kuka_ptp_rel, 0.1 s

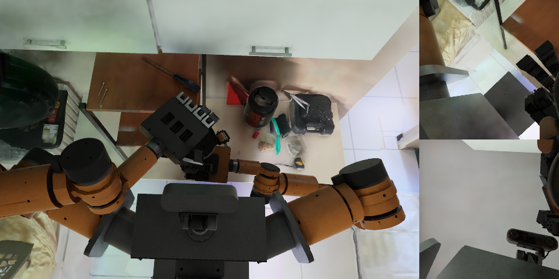R joints 112 -100 29 96 -27 0 23, 162 -6 655, -8 -17 98, 58 -81 -9, 135, tips -94 -51 165, -169 -195 131, -145 -218 127, -37 -91 43, -19 -109 35. L joints 96 -93 -145 -75 67 -47 124, 144 37 708, -11 11 -99, 99 0 -11, 97, tips -88 56 161, -148 174 138, -118 190 140, -37 91 42, -19 109 35. Camera -149 -13 1515, 36 -1 -93, 3 -100 2

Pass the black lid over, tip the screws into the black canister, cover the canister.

R: PTP_REL {A1 1.22, A2 -0.07, A3 -0.35, A4 0.76, A5 0.32, A6 -1.48, A7 0.67}
R: GRIP(134.3)
L: GRIP(94.9)
